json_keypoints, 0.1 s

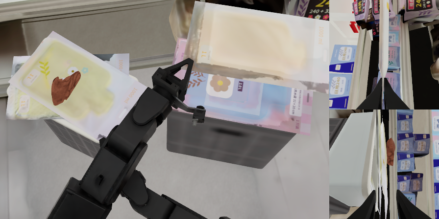R 401 199 549, 80 59 1, -1 0 100, 27. L 543 -2 725, 83 -56 3, 1 -4 -100, 1. Camera 109 37 1542, 37 1 -93, 3 -100 0
{"right": {"points": [304.1, 127.3, 547.8, 400.8, 198.7, 525.8, 400.3, 198.5, 572.6]}, "left": {"points": [443.8, 65.5, 722.2, 543.1, -2.4, 714.7, 543.0, -1.6, 736.2]}}

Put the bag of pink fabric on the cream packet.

{"right": {"points": [291.4, 95.6, 558.1, 390.8, 162.5, 527.0, 391.6, 161.9, 588.1]}, "left": {"points": [443.7, 65.3, 721.8, 542.9, -2.6, 715.2, 542.7, -1.8, 735.2]}}
